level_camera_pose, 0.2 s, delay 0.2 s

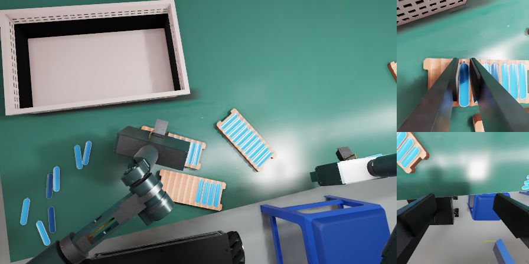R 428 681 43, 2 100 -2, 99 -2 15, 80. L 18 761 142, 18 90 40, 97 -8 -25, 13. Camera 797, 14 97 20, 99 -15 0
R607670261502600498599498515080 L505690286518590540597492475013

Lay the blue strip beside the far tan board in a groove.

L505691285517590540597493475011
